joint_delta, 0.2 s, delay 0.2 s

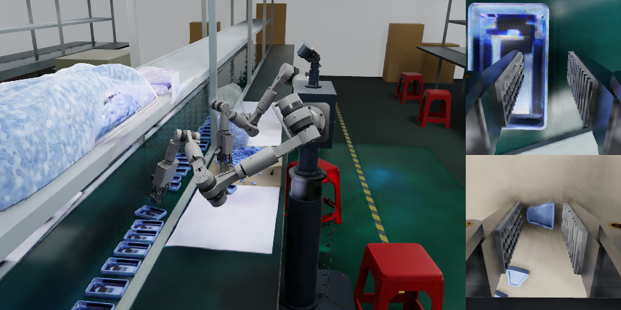R joints -60 88 76 -112 33 127 10, 353 -208 16, 0 0 -100, 64 -77 0, 30. L joints 32 77 -45 -85 -44 87 -46, 570 224 43, 35 -11 -93, -31 -95 0, 33. Camera 36 1767 831, 13 -93 -34, -99 -14 0

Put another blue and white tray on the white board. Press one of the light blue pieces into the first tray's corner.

R500500500500500499500502 L510501510506506481509491
